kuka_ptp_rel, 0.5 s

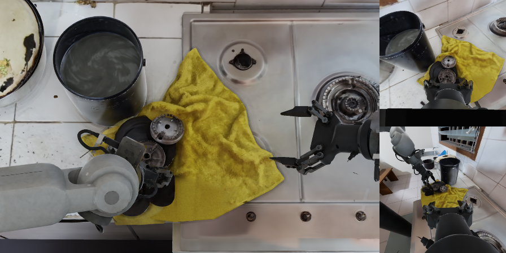R joints 56 10 -109 104 61 -4 -46, 439 -183 164, 20 76 -61, 97 -26 0, 89. L joints -16 -46 72 -119 -122 28 -65, 421 71 58, 42 -13 -90, -42 -90 -7, 89. Camera 125 -22 1222, 30 0 -95, 1 -100 0

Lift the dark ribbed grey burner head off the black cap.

L: PTP_REL {A1 -1.98, A2 -2.28, A3 4.38, A4 1.60, A5 1.05, A6 -2.91, A7 1.06}
